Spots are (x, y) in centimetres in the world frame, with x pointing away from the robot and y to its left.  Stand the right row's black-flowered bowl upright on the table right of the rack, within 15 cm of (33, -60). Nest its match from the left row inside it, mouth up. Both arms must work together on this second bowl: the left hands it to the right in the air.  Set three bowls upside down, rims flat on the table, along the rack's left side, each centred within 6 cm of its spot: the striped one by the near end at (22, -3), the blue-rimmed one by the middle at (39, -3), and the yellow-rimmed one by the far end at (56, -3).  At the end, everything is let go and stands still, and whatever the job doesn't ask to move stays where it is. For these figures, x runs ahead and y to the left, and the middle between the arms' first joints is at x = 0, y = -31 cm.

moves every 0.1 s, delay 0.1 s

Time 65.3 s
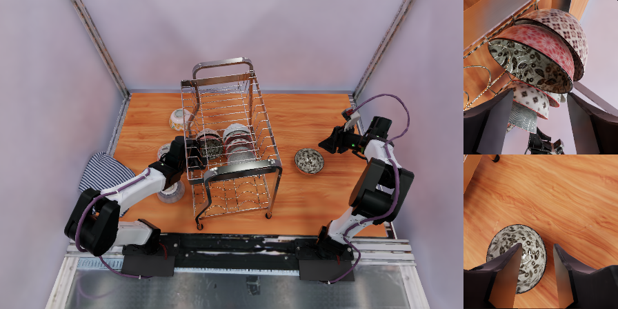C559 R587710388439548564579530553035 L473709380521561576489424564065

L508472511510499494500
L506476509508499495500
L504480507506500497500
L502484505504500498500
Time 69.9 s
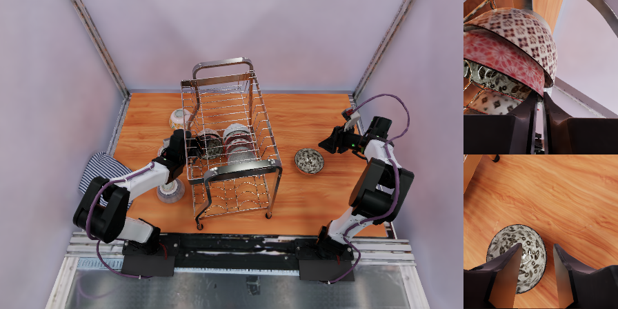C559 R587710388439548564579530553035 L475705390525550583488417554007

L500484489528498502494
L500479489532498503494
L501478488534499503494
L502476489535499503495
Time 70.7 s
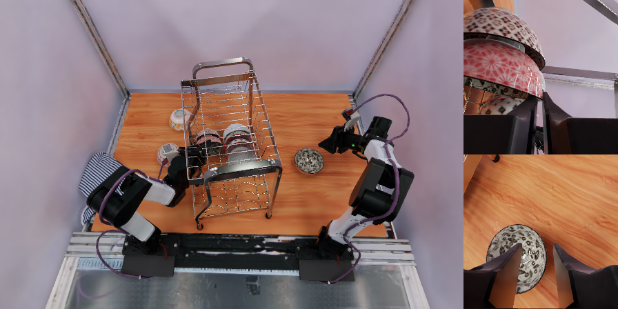C559 R587710388439548564579530553035 L475704384522509597497401510006

L500460484513500497494
L500462478509499496494
L500470475505499495495
L498481477502499494495
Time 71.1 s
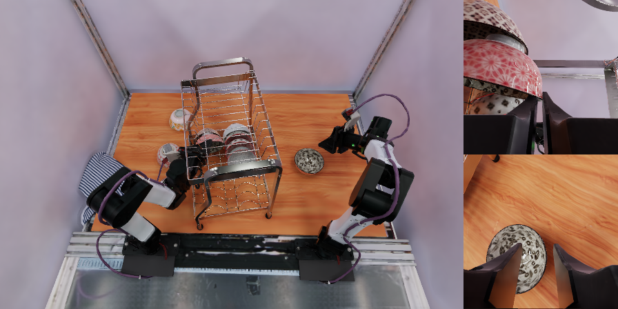C559 R587710388439548564579530553035 L477698381524501597499400502006

L495488486501498495494
L493498491499497496494
L494501494499497497494
L495500494500498497494
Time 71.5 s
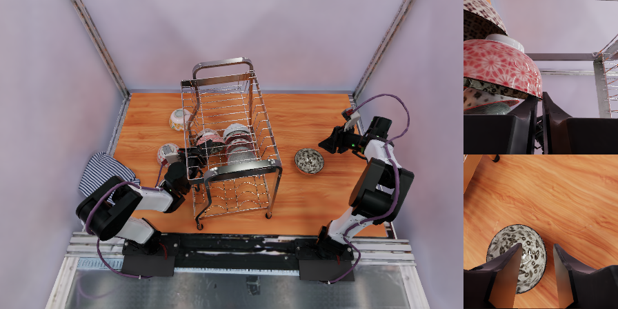C559 R587710388439548564579530553035 L478694378523499597497400500006

L495498494500499497494
L496498494500499497494
L496496494501499497494
L498494496501499497495
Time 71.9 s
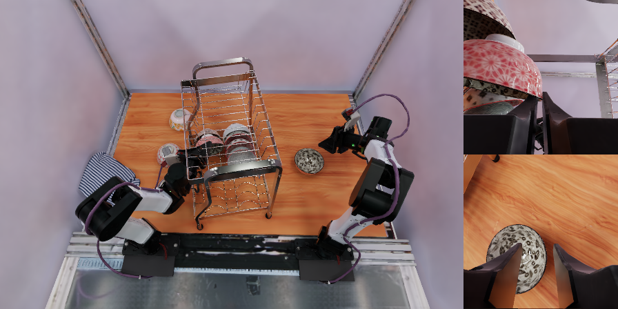C559 R587710388439548564579530553035 L477695377522500597497400501006

L499495498
L499496500
hold
hold
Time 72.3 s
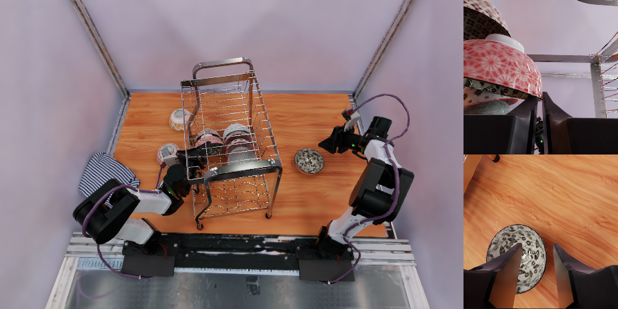C559 R587710388439548564579530553035 L476694377521499598494400500006

hold
L494493494499501499495
L488487488498502499494
L477479483497502498495
L471478482495503499495
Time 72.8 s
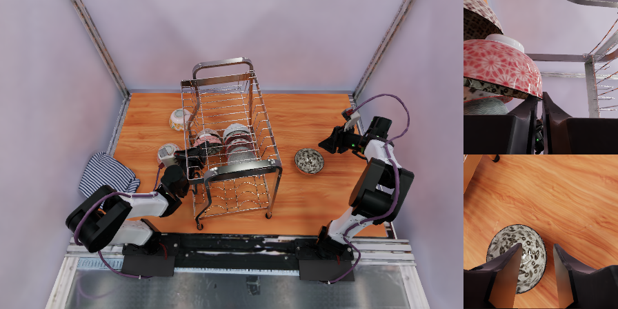C559 R587710388439548564579530553035 L474689374522497598491400499006

L463484487491503502495
L460493491487504505495
R498491500501500500500 L459494498485505506494
R495483499502500500500 L462485501485506505495
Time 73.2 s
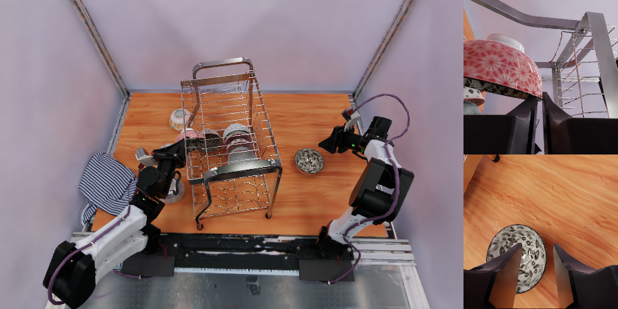C559 R587710388439548564579530553035 L458676370517492598487401495006

R490463497506501499500 L468468501487508503495
R487443495509502499500 L475455498489510502495
R481422492513503499500 L484441495490512500495
R477413491514503500500 L490432494492512499495
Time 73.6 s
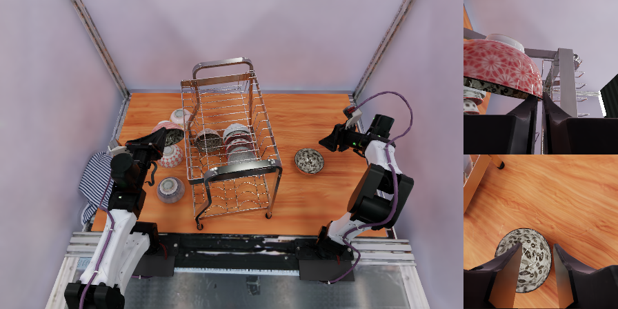C559 R585702387440545567580527554035 L442663371512500599489401501006

R475411491514504501500 L497429494492512499495
R474412491513504501500 L501429495491511498495
R473414489513505502500 L509434498490510497495
R473416488513506502500 L514436499490508497495
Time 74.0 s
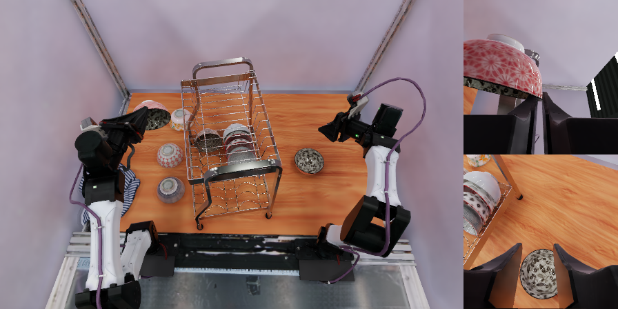C559 R577676385441533574580517557035 L437636369517500599489401502006

R472417486513506502500 L524442501490507497495
R472417485514507502500 L532448504490506496495
R470417485515508502500 L543452506490505496495
R469420484516509503500 L547457510491502497495
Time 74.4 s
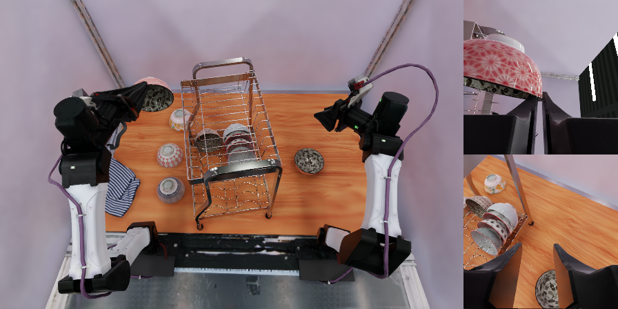C559 R566652380441521578581509558035 L446613369527503596487401506006

R466422484517509503500 L554465516490499497495
R466423485518510504500 L557473520491497498495
R463428487520511504500 L560482522491495498495
R462433489521513505500 L560489523492493499495
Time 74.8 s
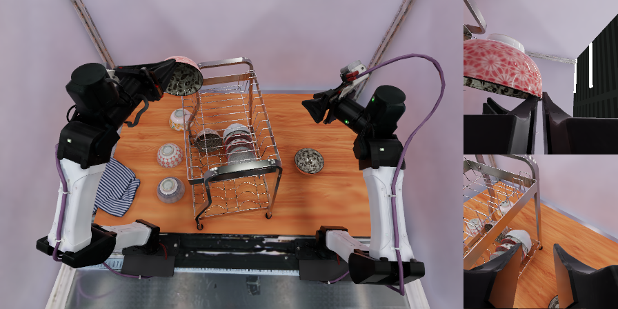C559 R551631373440508579580500560035 L468598370538505592484402512006

R458440492523514505500 L555495522493492499495
R458441496525517506500 L550498520495492499495
R463444502526519506500 L538502517496493499495
R468446508526520507500 L530502514497494499495
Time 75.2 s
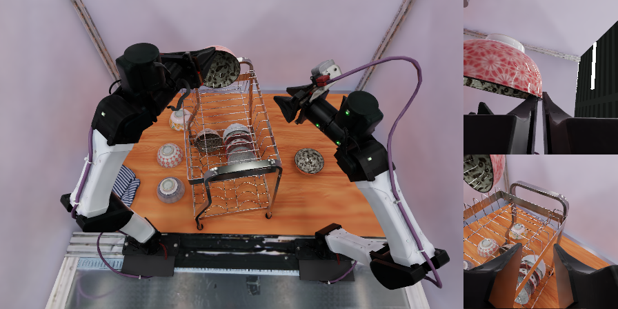C559 R529619366437493578578492562035 L490594374539509592483403517006

R478452513523520507500 L518501510498495500495
R485455512521519507500 L512500508499495500495
R495459509517516508500 L505501505499496500495
R501461505514513508500 L501502504499497501495
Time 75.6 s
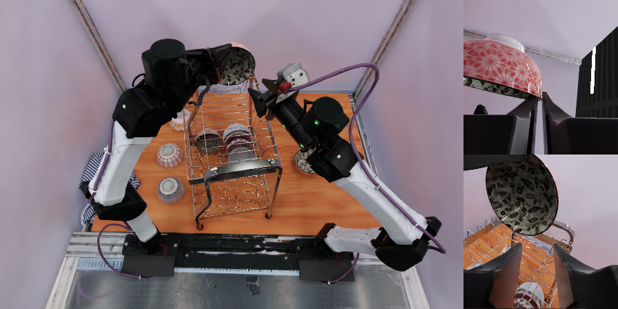C559 R514613367443480580582482554035 L497594376536510593482403518006

R509465503511511508500 L500503504
R512469501509509507500 L501502504
R512475500507507506500 L502503504
R510479500505505505500 L502503504
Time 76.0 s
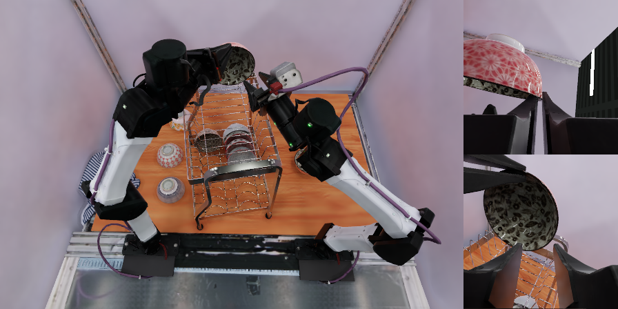C559 R512609369449473582586480547035 L497594376535510593481403517006

R509482500504504505500 L502503504
R508483499504504505500 L502503503
R507485499503503504500 L501502502
R504490500502502503500
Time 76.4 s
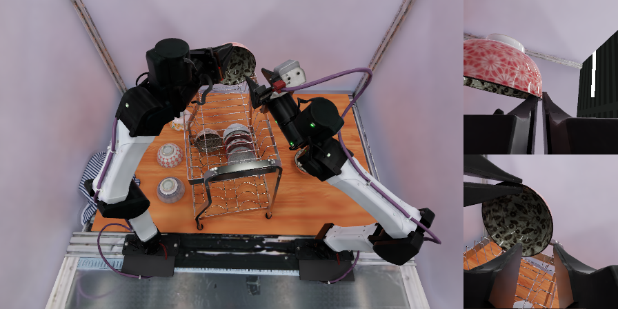C559 R514606369452469582588481544035 L498595378534511593482403518006

R502495500
L499498499
R498504501 L499498499
R498504501 L499498499
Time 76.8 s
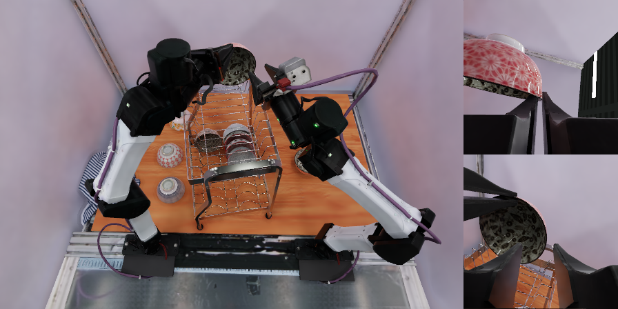C559 R515603368454466582589483542035 L498595378534512593483403518006

R498504500
R498503500
R499503500
R499503500
R499503500
R499503500
R499503500
R499503500
R499503500
R499503500
R499503500
R500502500
hold
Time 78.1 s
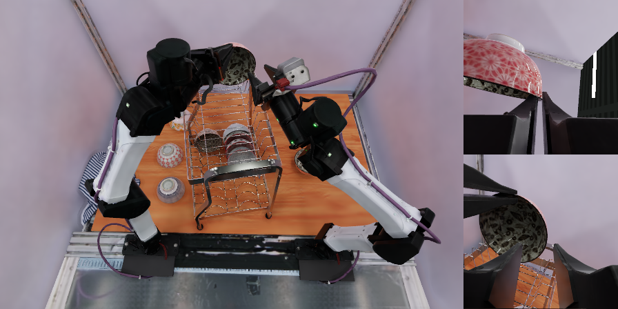C559 R515603369454467582589482542035 L498595378534512593482403518006

hold
R501503508
R503505516
R499505524
R493506529
R487503527
R487496521502496503500
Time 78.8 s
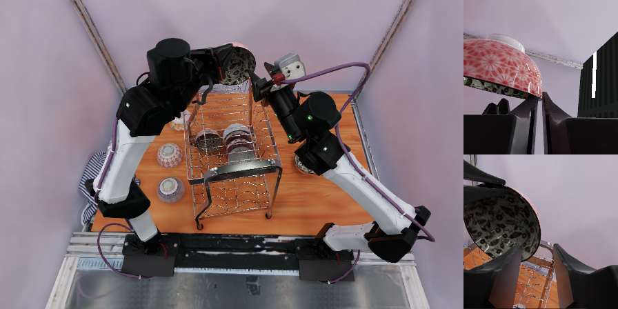C559 R514608375455471584589480541035 L498595378534512593482403518006

R494484510504497505500
R501476501506497507500
R504473496506498507500
R505474496506498507500
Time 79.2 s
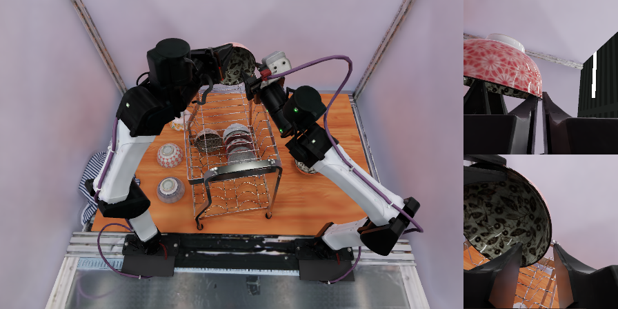C559 R511612380452474584588479543035 L498595378534512593482403518006

R505476497505499506500
R505478497505499506500
R505481498504499506464
R503489499502499504464
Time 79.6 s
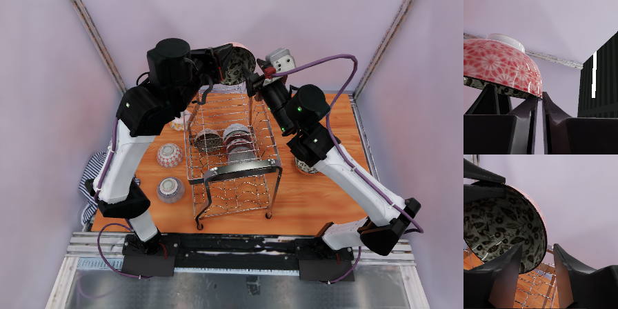C559 R511607379453469583588481543029 L498595378534512593482403518006

R501497500500500501477
R497502499
R497502499
R498503500
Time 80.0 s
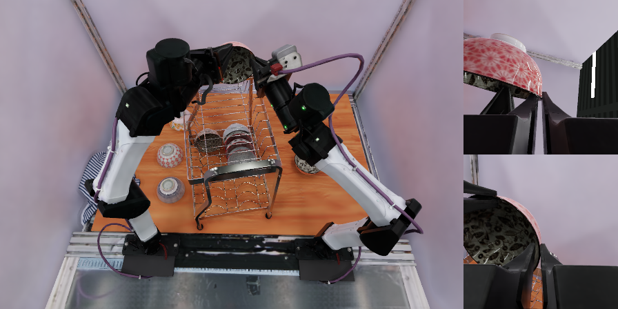C559 R513605380455466582589483542004 L497595377534511593482403518005

R498503500
R498503500
R498503500
R498504500
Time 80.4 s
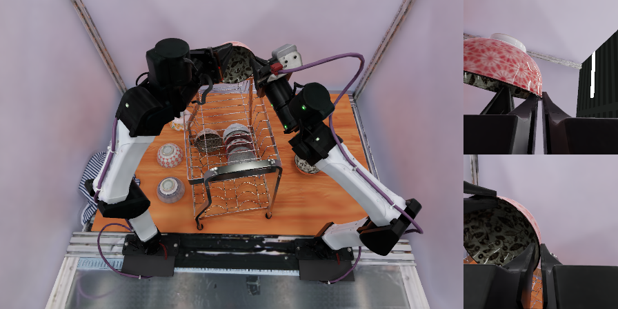C559 R513605380454466582589483542004 L497595377534511594482403518005

R499504500
R499504500
R499503500
R499503501
R499503500
R499503500
R499503500
R499503501
R499503501
R499503501
R499503501
R499503501
R499503500
R499503500
R499503501
R499503500
R499503500
R499503501
R499503500
R499503500
R499503501
R499503501 L500501501500500500530
R499503501 L500501501500500500530
R499502500 L500501501500500499525
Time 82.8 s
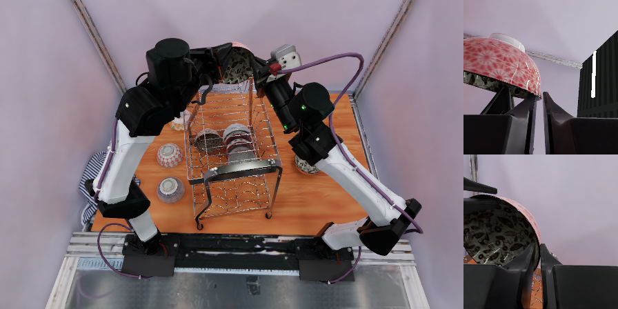C559 R512606380454469583589480542004 L497595377534511593483403518020

R502492499502499506496
R503488499503499507496
R503486498503499508496 L499497500
R504486498503499508496 L500497500
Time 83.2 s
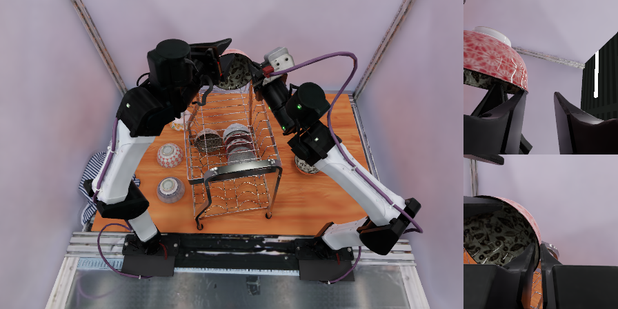C559 R512609380452473584588477543004 L498596377534511593484403518034

R504487498503499507496 L501496488
R503488498503499506496 L502495477
R503490498503500505496 L500496469
R504490498502500504496 L497499467
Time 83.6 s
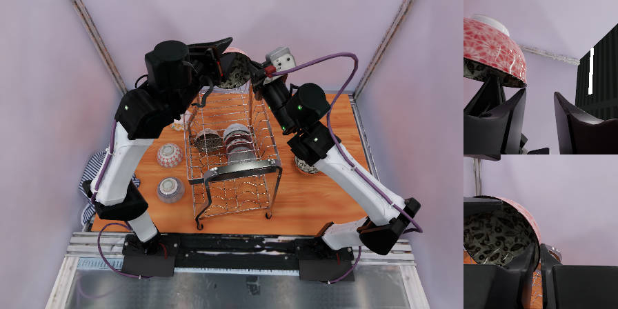C559 R511608380452470582587480544004 L499593373536509593480403517034

R505491499502501503496 L481509478499497503500
R505493499 L470520488499496504500
R513496500498502501496 L455530496501496504500
R521498502495502501496 L444525497504497501500
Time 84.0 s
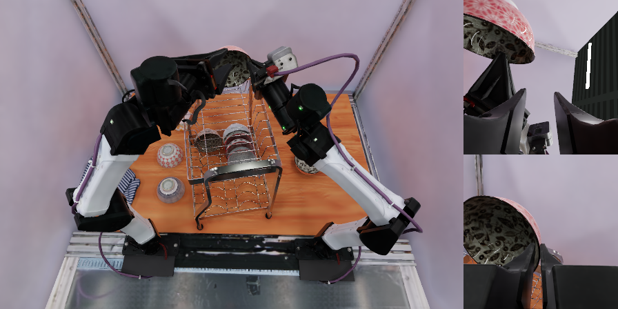C559 R511607380452468582588482544004 L494594365537508593479404517034

R540502503489503500496 L445520497506499500500
R555505501484503500496 L454515495507501500500
R572506494478504501496 L475514496505504502500
R580507486474503502496 L490518501502505504500
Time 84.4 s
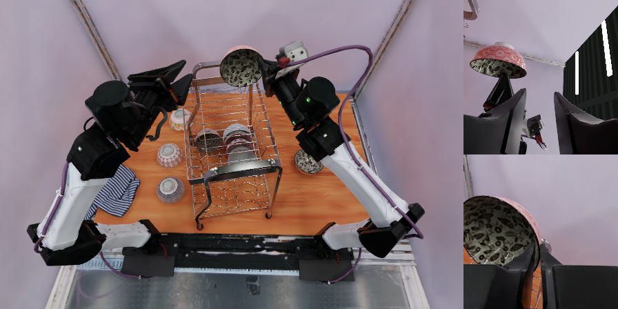C559 R522610385456478587590486541004 L472598362530500595473404508034

R578516479470502502496 L505518505499505506500
R571529475465500502496 L512519508497504507500
R558549473461498501496 L513517508497503507500
R548565473458497501496 L511517509496502507500
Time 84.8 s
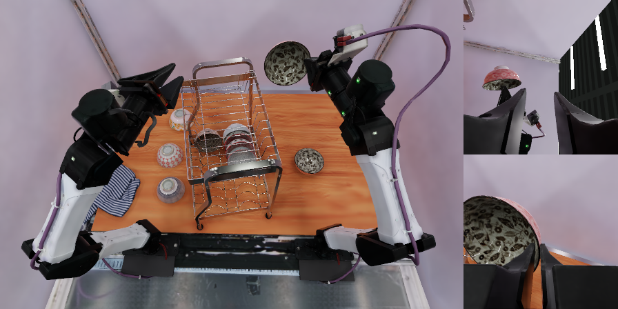C559 R551609383467495594594498533004 L468598361532496595472404505034

R539581475457496502496 L510518509496502507500
R534590478457496503496 L509518509496501507500
R528594480458496503496 L509517509496501506500
R524597482460496503496 L506515507496500505500
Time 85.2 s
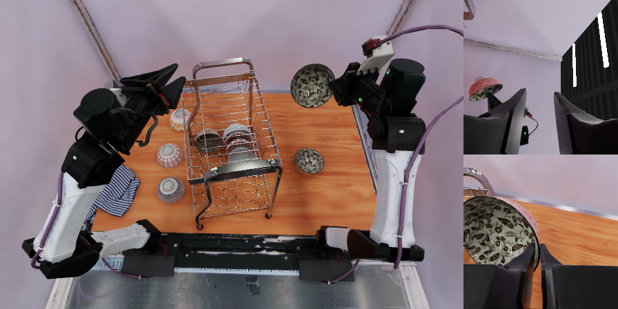C559 R569626379471526592596511528004 L470599361534497594475403506034

R520601483461496502496 L503511504497500503500
R519602484463496502496 L500506501
R518598483465496501496 L499503499
R517595483467496501496 L499500498
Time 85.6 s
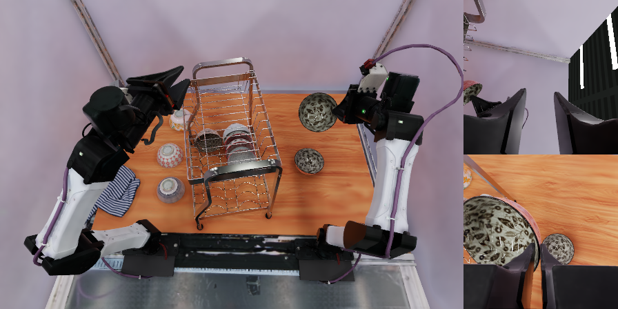C559 R578653377472555579596521519004 L471603363534500594478403509034

R516592482469496502496 L499499499
R515591482470496502496 L498498499
R513584481472496502496 L497498499
R512577482474496502496 L498498499
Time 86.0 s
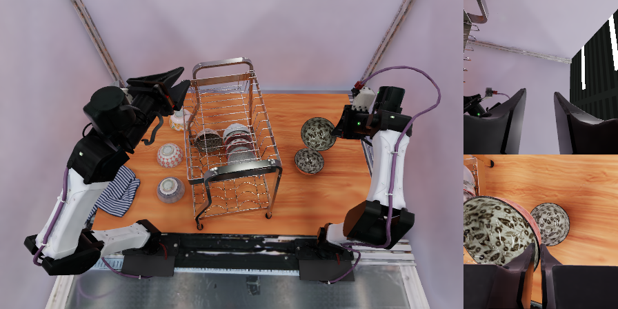C559 R585679376471574561595527512004 L471603363534501594479403509034

R510564484478497501496 L498498499
R509555485481497501496 L499498498
R506542485485497500496 L499498499
R503533484487497501496 L499498499
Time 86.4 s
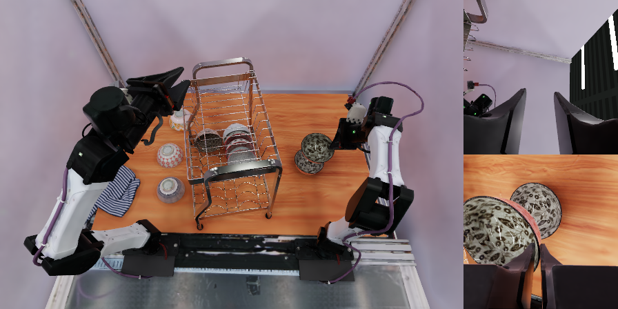C559 R589698375470584546595530507004 L471603363534501594478403509034

R500522483489497501496
R497514483491497502496
R496511482491497502496
R495510482491497502496
